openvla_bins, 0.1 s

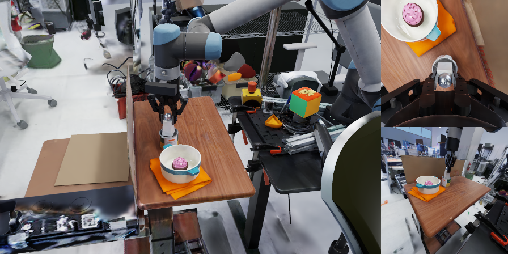R -74 -29 1036, -2 83 56, -97 -14 17, 28. Camera 675, 2 -83 -56

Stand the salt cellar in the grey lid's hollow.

128 128 128 128 128 128 154
